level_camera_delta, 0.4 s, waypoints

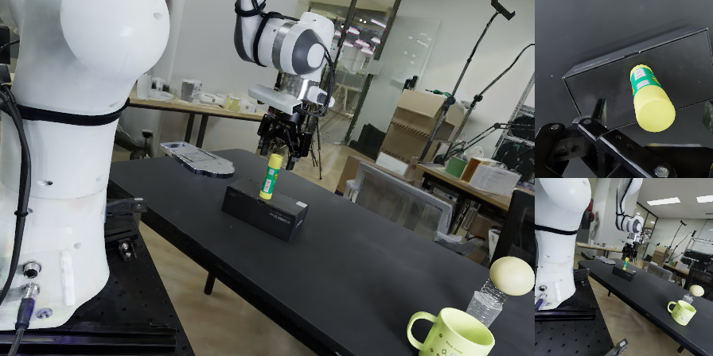R 93 260 845, 0 100 1, -71 -1 70, 84. Camera 430, 9 34 94, 96 -27 0

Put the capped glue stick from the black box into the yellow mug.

R499499495499500500500
